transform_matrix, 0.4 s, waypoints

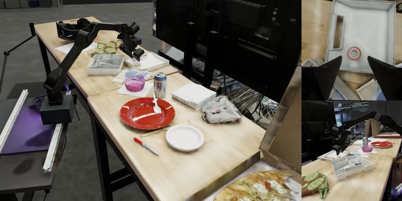R 443 369 55, 34 23 -91, 55 -84 0, 66. Camera 312 -1167 718, 13 83 -54, 99 -15 0
matrix: 0.765 0.547 0.341 0.443 0.498 -0.837 0.226 0.369 0.409 -0.003 -0.913 0.055; gripper: 0.066

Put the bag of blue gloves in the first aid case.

matrix: 0.764 0.548 0.340 0.442 0.500 -0.836 0.225 0.369 0.408 -0.002 -0.913 0.061; gripper: 0.084
